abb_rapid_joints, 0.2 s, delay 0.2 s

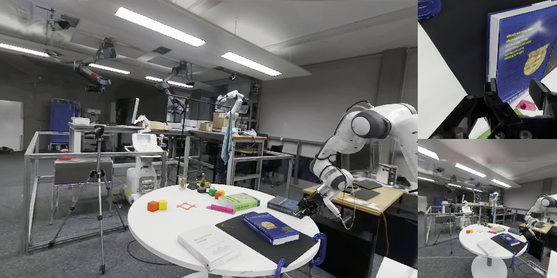R joints 7 26 -39 -130 86 128 -74, 526 -193 110, 51 41 -76, 23 79 57, 45. Camera 64 945 563, 74 -67 -7, -67 -74 8
MoveAbsJ [7.3,25.9,-39.2,-130.0,85.6,127.6,-74.3], vmax, fine, tool0;
g_MoveTo 45.4;

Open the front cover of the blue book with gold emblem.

MoveAbsJ [5.5,33.6,-35.7,-122.1,89.6,127.1,-72.7], vmax, fine, tool0;
g_MoveTo 46.0;
